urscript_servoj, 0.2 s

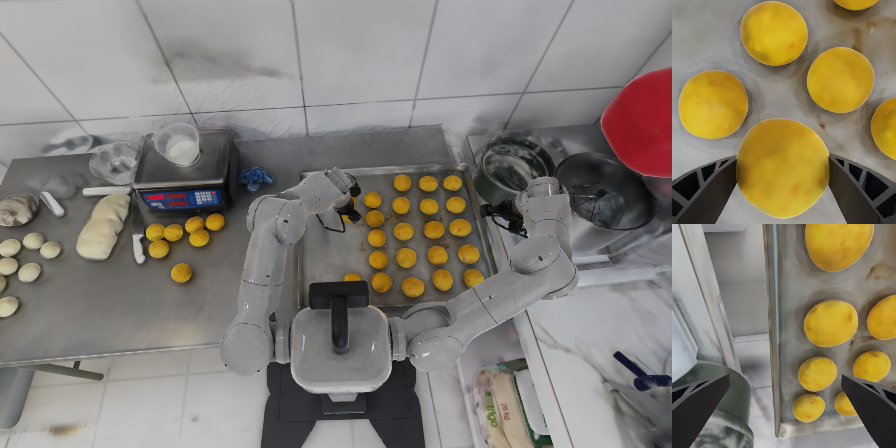R joints -123 37 76 -68 -68 -38 -39, 451 -544 134, 34 14 -93, -1 99 15, 89. L joints 149 102 -112 -71 -141 32 -19, 512 -46 57, 17 -22 -96, -79 -62 0, 71. Camera -164 -6 1200, 49 1 -87, -3 -100 -2
servoj([-2.1450, 0.6480, 1.3272, -1.1817, -1.1938, -0.6561, -0.6806]) # right
rq_move(2) # right
servoj([2.5919, 1.7871, -1.9461, -1.2359, -2.4639, 0.5498, -0.3266]) # left
rq_move(54) # left

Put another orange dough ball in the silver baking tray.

rq_move(1) # right
servoj([2.6323, 1.7935, -1.9372, -1.2153, -2.4549, 0.5311, -0.3232]) # left
rq_move(61) # left
